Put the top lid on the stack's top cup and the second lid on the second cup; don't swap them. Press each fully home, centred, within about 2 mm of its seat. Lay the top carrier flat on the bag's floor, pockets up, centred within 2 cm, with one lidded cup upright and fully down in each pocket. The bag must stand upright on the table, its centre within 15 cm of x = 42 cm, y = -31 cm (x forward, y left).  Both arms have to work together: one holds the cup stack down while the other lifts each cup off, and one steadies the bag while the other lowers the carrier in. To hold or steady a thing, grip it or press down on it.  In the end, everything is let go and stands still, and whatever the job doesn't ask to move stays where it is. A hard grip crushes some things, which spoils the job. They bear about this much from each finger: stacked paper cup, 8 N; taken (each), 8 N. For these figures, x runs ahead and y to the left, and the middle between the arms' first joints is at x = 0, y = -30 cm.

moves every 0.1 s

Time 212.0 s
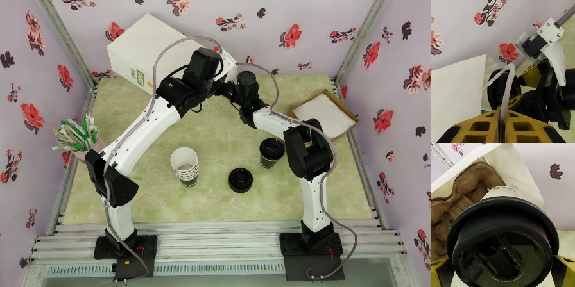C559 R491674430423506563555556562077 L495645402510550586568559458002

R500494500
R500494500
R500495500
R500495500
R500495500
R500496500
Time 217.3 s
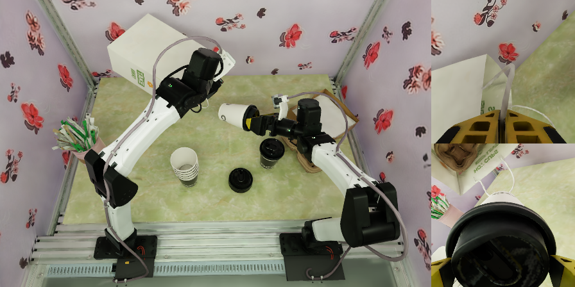C559 R531682385420537547560556557074 L495645402510550586568559457002

R514530446479496480500
R514522448482496480500
R515517449483496480500
R516517449483496479500
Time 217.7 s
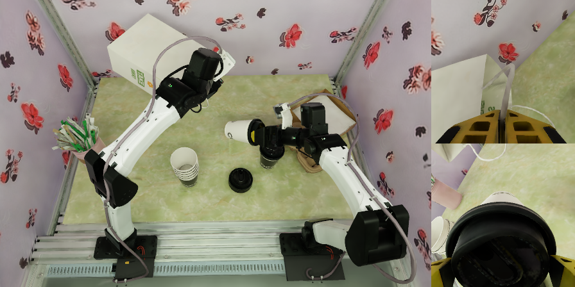C559 R535684374427555540568552551074 L495645402510550586568559457002

R516517450483495479500
R516517450483495479500
R517517451483495479500
R518516453483495479500
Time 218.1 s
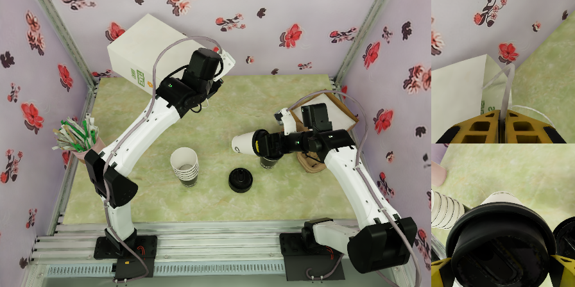C559 R538685364437571532576545548074 L495645402510550586568559457002

R520515456484495479500
R521514458484496479500
R522515460484496479500
R522516462484496479500
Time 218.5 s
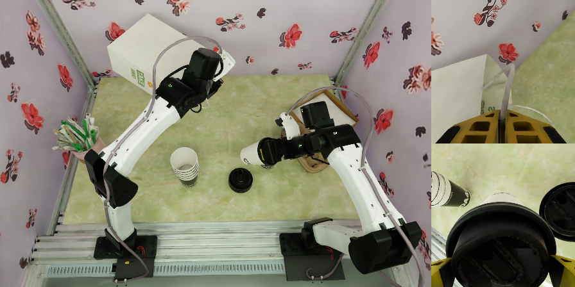C559 R543685357450583525582536545074 L495645402510550586568559457002

R517516469486497483500
R517517472486497484500
R516517475486497484500
R516515477487497485500
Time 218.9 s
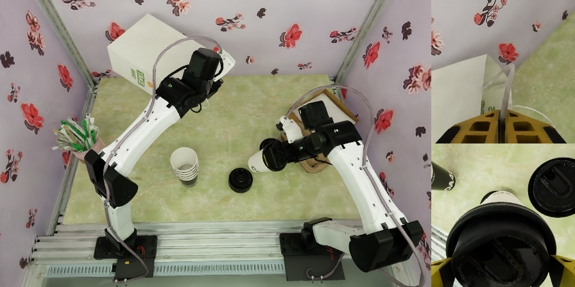C559 R547686353461590519585528544074 L495645402510550586568559457002

R513513479488497488500
R513513479489497488500
R513513480489497488500
R513513480489497488500
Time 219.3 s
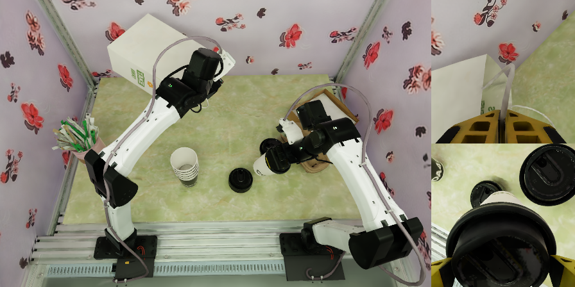C559 R549687352468593516587522543074 L495645402510550586568559457002

R514513480489497487500
R512512481489497489500
R509511482490497491500
R507510483491498494500
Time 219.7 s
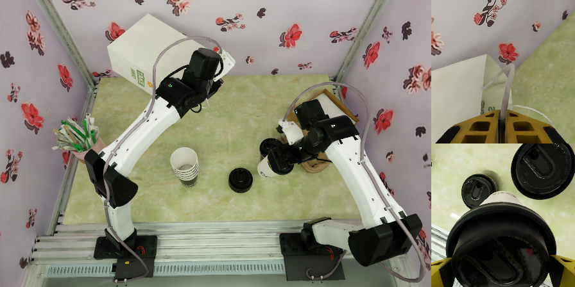C559 R551688351474595514589518543074 L495645402510550586568559457002

R505509484492497495500
R505509484492497495500
R505509484492497495500
R504508486492498496500
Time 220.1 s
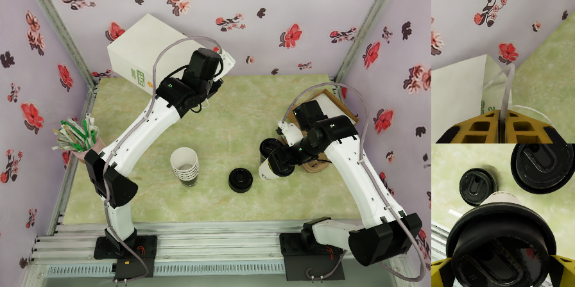C559 R551689350476596511588517543074 L495645402510550586568559457002

R503506489494499497500
R502504492496499498500
R501503495
R501502498
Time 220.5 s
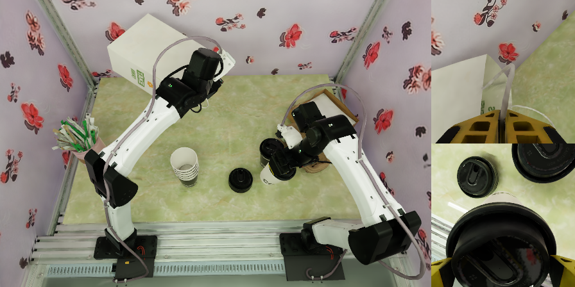C559 R552690347478597507588517544074 L495645402510550586568559457002

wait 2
R506504499498500495500
R512507497496500490500
R516510499496500485500
R518511501497500483500
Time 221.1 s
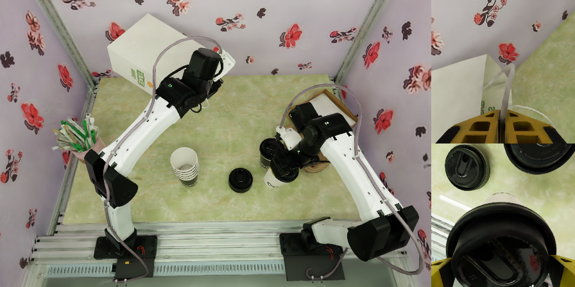C559 R554693347487599503589511544074 L495645402510550586568559457002

R515515505499500484500
R513520507500501486500
R509525505499501490500
R506527504499502493500
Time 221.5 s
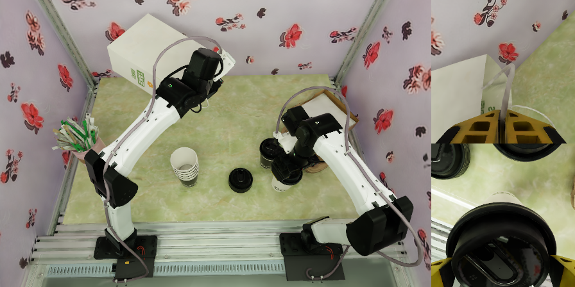C559 R558699346500600499588501547074 L495645402510550586568559457002

R503524505500503496500
R501519506502503498500
R500513507502503499500
R500511505502502499500
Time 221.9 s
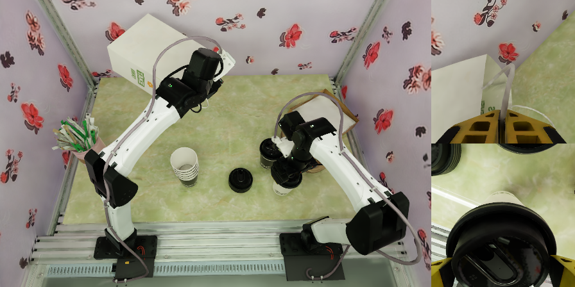C559 R558704346502600498588499547074 L495645402510550586568559457002

R500510504
R501512501500502499500
R501511500
R501511500500503499500
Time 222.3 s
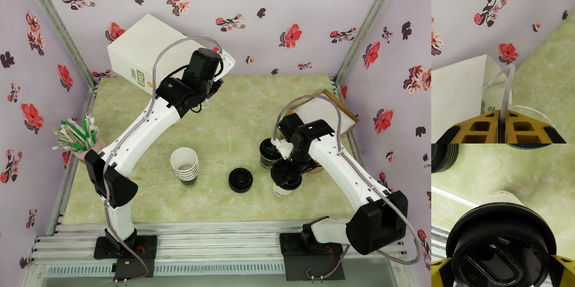C559 R559706345503600496588499547074 L495645402510550586568559457002

R501510501
R501507502
R500505503502503499500
R500504504502502500500
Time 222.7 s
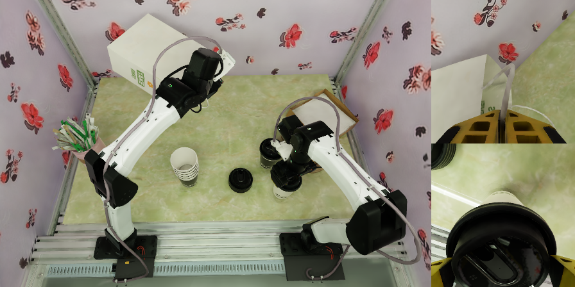C559 R559708344504600495588499547074 L495645402510550586568559457002

R500504504502502500500
R500504503
R500502503
R500501502
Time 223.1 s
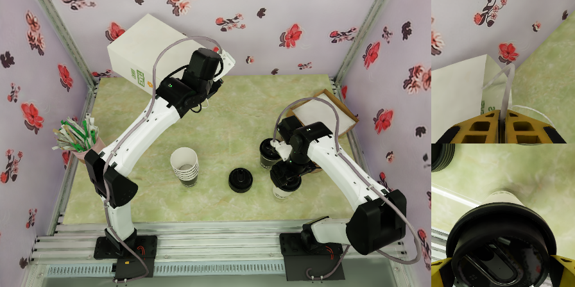C559 R559708345504600496589498546074 L495645402510550586568559457002

hold
hold
hold
hold
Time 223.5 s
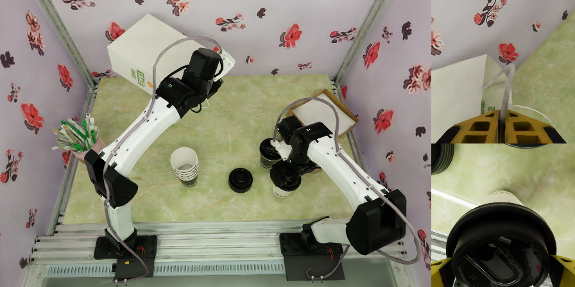C559 R559709345504600497589498545074 L495645402510550586568559457002

hold
R500502502501500500500
R499504505502500501500
R498504505
R499505504
R500506502
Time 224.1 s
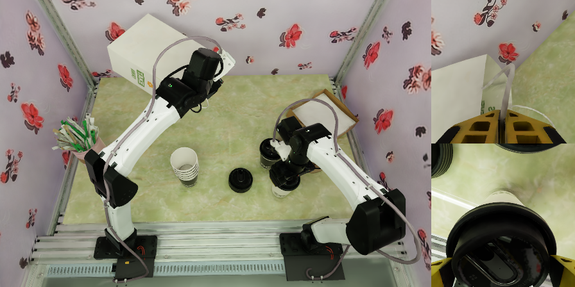C559 R559710346503600498589498545074 L495645402510550586568559457002

R500507500500500500500
R500506499
R501504499500500500500
R501504499
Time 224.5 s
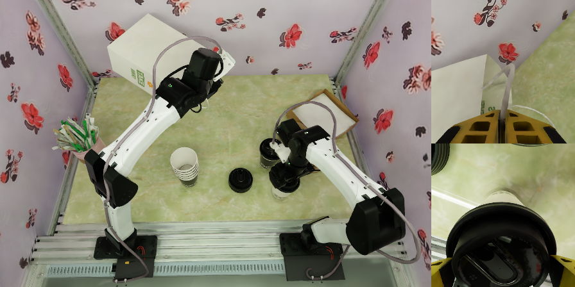C559 R559713345504600497589498545074 L495645402510550586568559457002

R501502499
hold
hold
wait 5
R500501501
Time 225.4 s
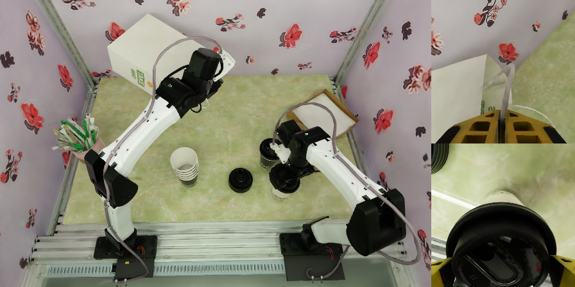C559 R559713345504600497589498545074 L495645402510550586568559457002

R500502501
R500502501499500500514
R500502500499500500512
R499502500499500500507
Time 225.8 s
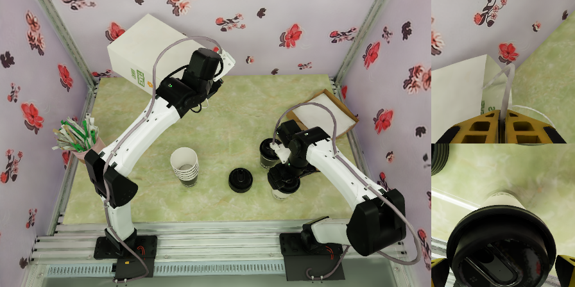C559 R559713345504600498589498545086 L495645402510550586568559457002

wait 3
R502493493496500499500
R504486487493500498500
R496474494496502502500
R488464503499503507500
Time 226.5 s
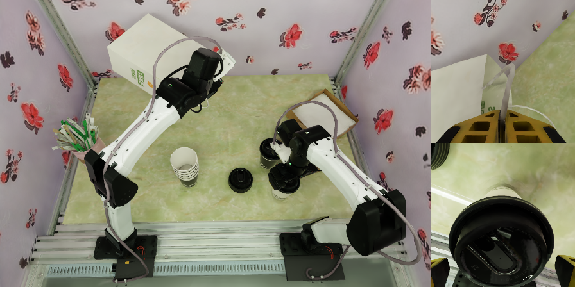C559 R559710345504600497589498545086 L495645402510550586568559457002

R482466511502505511500
R480474511502506513500
R479481510501506514500
R478481512501507515500
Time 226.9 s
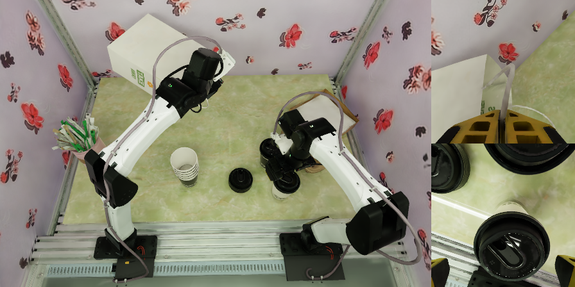C559 R555703349495600501591504542086 L495645402510550586568559457002

R472478521504509520495
R466476529506510524495
R462474534508511528492
R459472539509512530494
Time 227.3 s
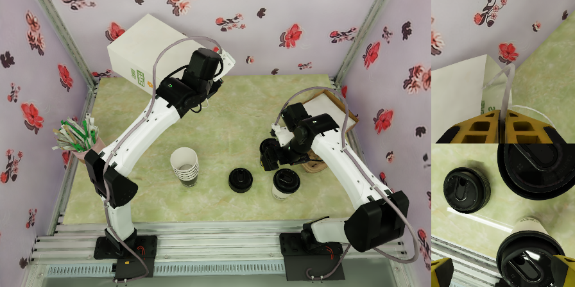C559 R549699354478597506593519533077 L495645402510550586568559457002

R459470540510512531493
R458467542510511532500
R459464543510511532494
R459463544509510533500
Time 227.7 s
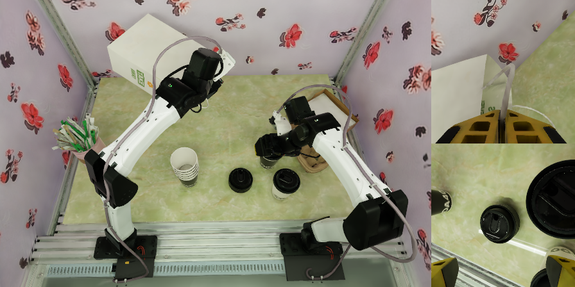C559 R541695364457589516589539523070 L495645402510550586568559457002

R460461544509510533493
R461460545509510534495
R463460544508510534493
R465462543507509534495
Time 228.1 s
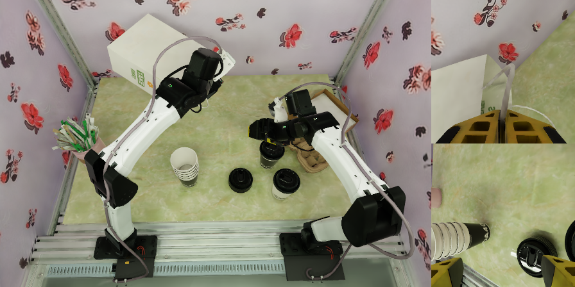C559 R533687375438573528578560515062 L495645402510550586568559457002

R466466541505508534492
R467466541505508534492
R469465541505507534492
R470463540505507534493
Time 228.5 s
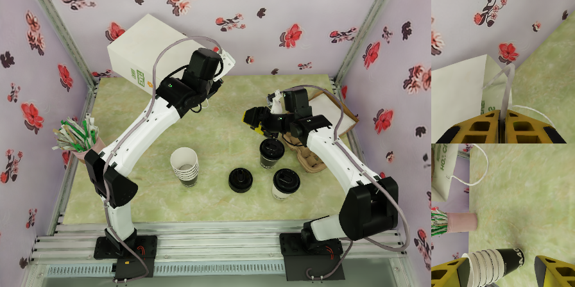C559 R526684385425555537561579505051 L495645402510550586568559457002

R471463538505506534495
R471463536506505534500
R474463533506504534500
R473462529506503534500
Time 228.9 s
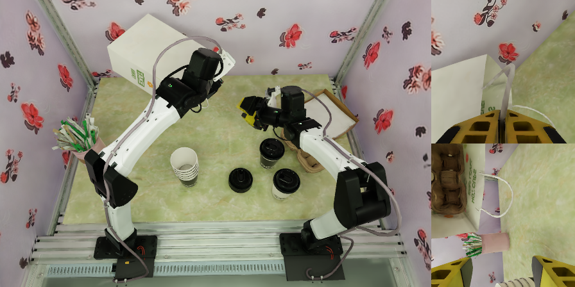C559 R522683395419537545541591498048 L495645402510550586568559457002

R473463525506502533500
R474465522506501532500
R471476523504501526500
R469485524502501520500
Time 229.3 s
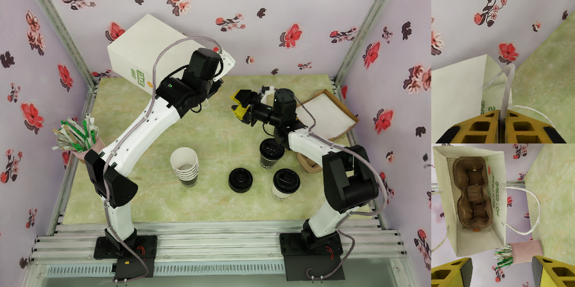C559 R514683404414516549513599492048 L495645402510550586568559457002

R463487524502501513500
R459481526504501509500
R458468528509501507500
R460465527510501506500
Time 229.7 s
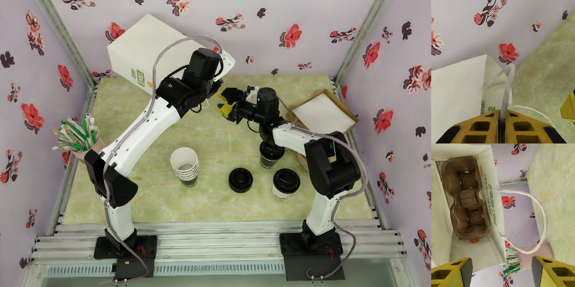C559 R502686410413513548508599487048 L495645402510550586568559457002

R472471521509501505500
R476477517507500504500
R478481515506500503500
R476481515505500503500
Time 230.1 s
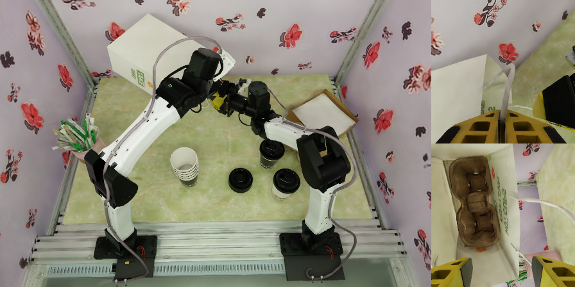C559 R495682415413510549506599491048 L495645402510550586568559457002

R476483512505499503500
R483486508504499502500
R485487507504499502500
R486486507504499502500
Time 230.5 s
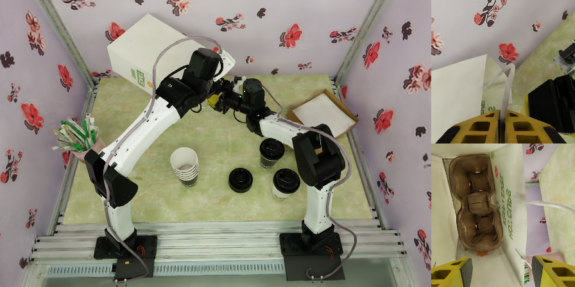C559 R492681417413510549506599492048 L495645402510550586568559457002

R485484507505499503500
R484484506505499503500
R484484506505499503500
R484484506505499503500
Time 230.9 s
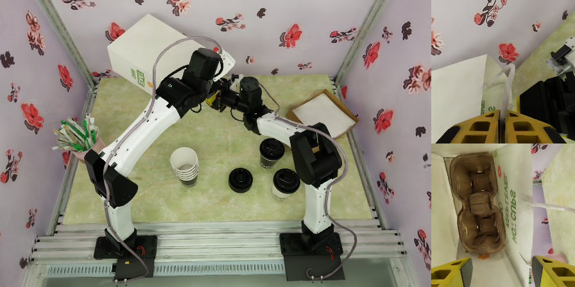C559 R489680418413508548506600493048 L495645402510550586568559457002

R486485505505499503500
R489486504504499503500
R491487503504499502500
R492487503504499502500
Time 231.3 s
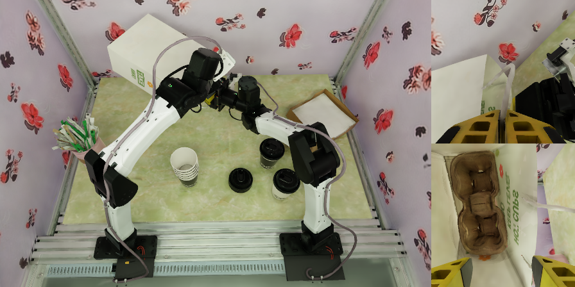C559 R488680419413508548505600493048 L495645402510550586568559457002

R492487503504499502500
R492487503504499502500
R493489502504499502500
R495493500503499502500
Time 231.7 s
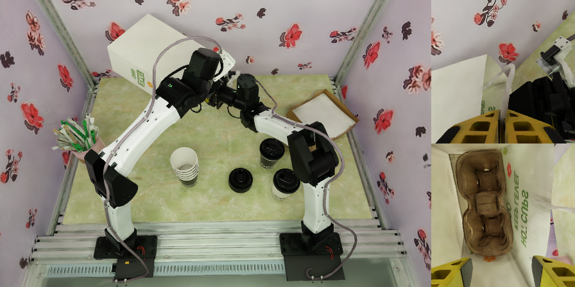C559 R486678419412506548504600495048 L495645402510550586568559457002

R498496500
R499497501
R500495500
R500494500
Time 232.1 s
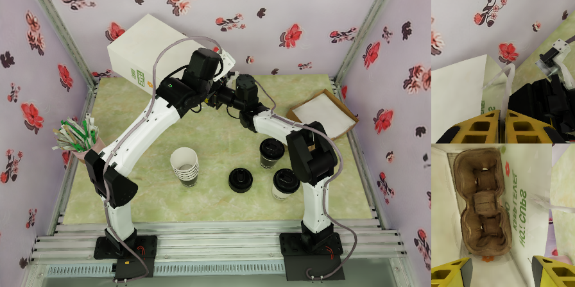C559 R486678420412506547504600495048 L495645402510550586568559457002

R500494500
R500496500
R500497500
hold
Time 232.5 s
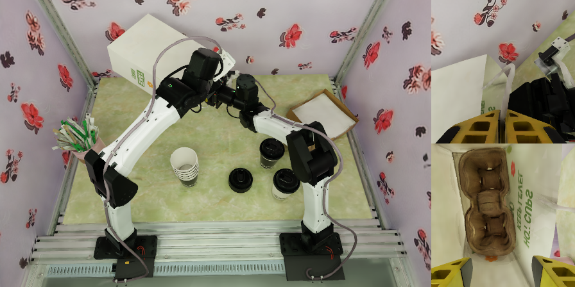C559 R486677420412504547503600497048 L495645402510550586568559457002

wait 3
R499500500501500501500 L502502499501500502498
R497501501502500503500 L503503498503500504498
R496501502502499504500 L504505498504500505498
R495502502502499504500 L504503497505500506498
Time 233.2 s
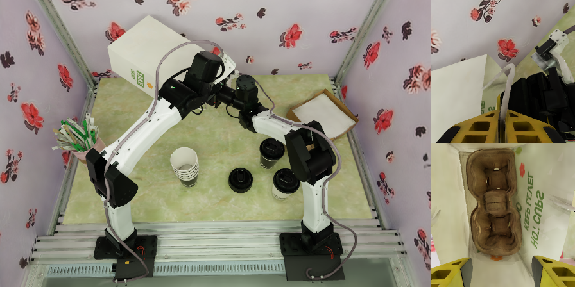C559 R485677420412501547501600498048 L495649403508551586566562457002

R495502501503499505500 L506496495506500506498
R495498500504499505500 L506490495508500505498
R494496499504499505500 L503489496507500504498
R495496500503499503500 L501491496506499503498
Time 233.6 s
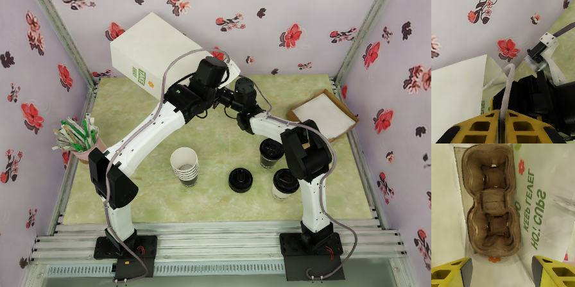C559 R484677421412496547497600501048 L497651402506549587561567458002

R496497500502499503500 L500490497506499502498
R498498500 L500490496505499501498
R499500499501500502500 L501490495505500501498
L501489495505500501498
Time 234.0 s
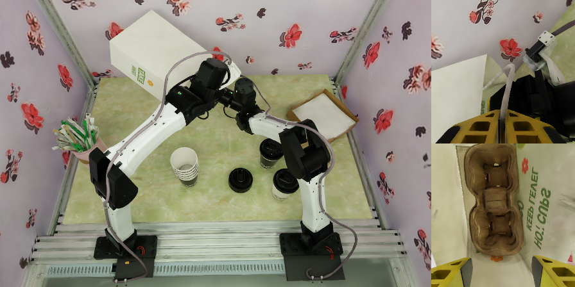C559 R483676421412493546494600503048 L498651402505547588559569459002

R499502499501500502500 L501490495505500501498
R499504500 L501490495505500501498
R500505500500500502500 L502491495504499501498
R500505500 L502491496504499501498
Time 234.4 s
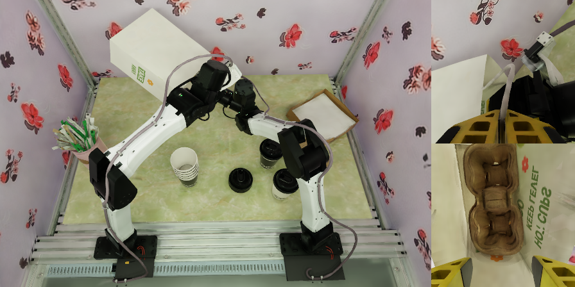C559 R483676421412491546492600504048 L498652401504546589558571460002

R500503500501500502500 L502491496504499501498
R501503499 L501492496504500501498
R501504499501500502500 L501493496504500501498
R501504499 L501494496504500502498
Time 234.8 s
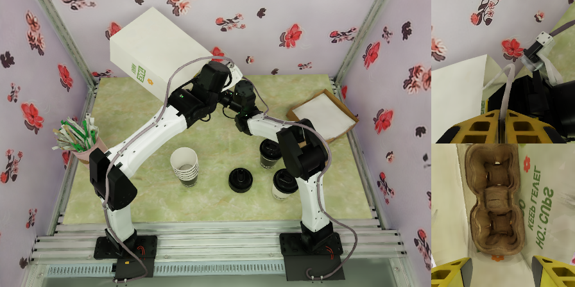C559 R482675421412488546489599506048 L498652401503545589556573461002

R501505499500500502500 L502492495504500502498
R500507499 L502491495505499501498
R500508500499500501500 L502491495505499501498
R500508499499501501500 L501492495504499501498
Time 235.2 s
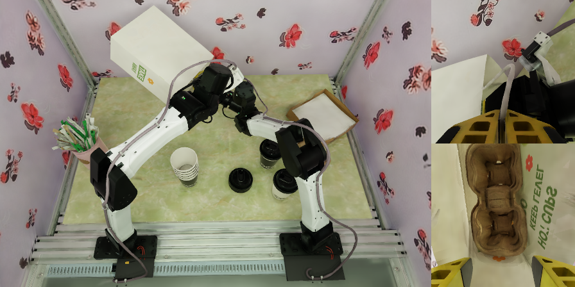C559 R482675421412485545487599508048 L499653401502544590555575462002

R501508500500501502500 L501492496504500501498
R501506500 L501492496504500501498
R501503501 L500492496504500501498
L500491495504499500498
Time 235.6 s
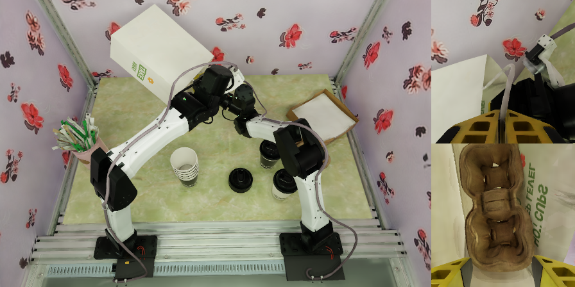C559 R482677421412484546486599507048 L499654401502543590553576462002

L500490495504499499498
L500489495503499499498
L500490496503500499498
L499493498
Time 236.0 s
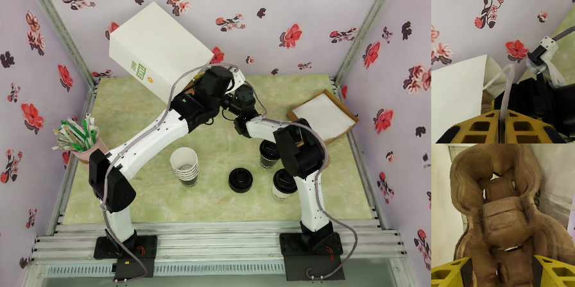C559 R482676421413484546486599508048 L500651400502541591553577465002

L500497500
hold
L501503500
L502504500
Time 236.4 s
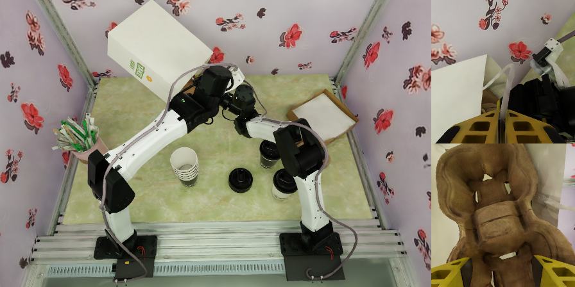C559 R483676421413484546486599508048 L499650399501540592554577466002

L502504500
L501503500
L501502500
L501502500
L501502500
L501502500
R500501500499500498500 L500500501498500498498
R500500500498500496500 L498498502497500496498
R500500500496499494500 L497496503496500494498
